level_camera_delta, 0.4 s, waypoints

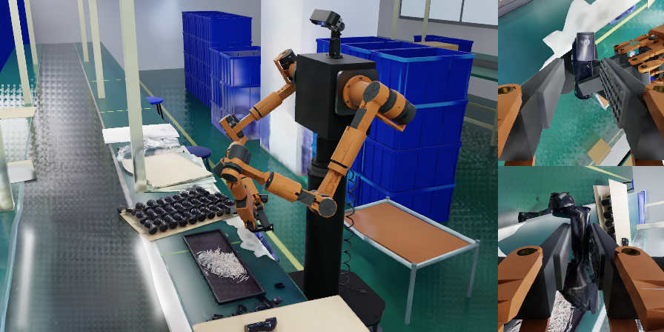R 59 794 1579, 37 48 -80, -5 -85 -53, 16. L 16 761 1536, 21 76 62, -2 -63 78, 32. Camera 915, 0 34 94, 100 0 0

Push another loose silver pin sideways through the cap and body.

R500502502500500500484 L487568445473528527502
